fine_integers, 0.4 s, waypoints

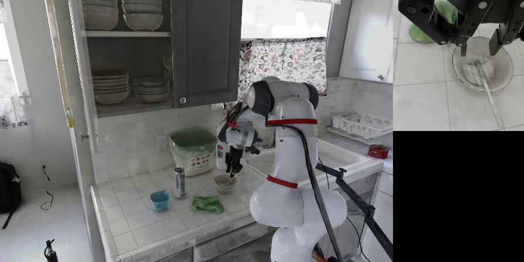R 582 -225 319, 17 11 -98, 98 -14 16, 40. Camera -382 548 995, 81 -48 -34, -51 -86 0
58188,-22546,31900,23279,20343,3117,4004

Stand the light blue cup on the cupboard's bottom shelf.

55270,-5948,32885,24086,21686,7202,3993
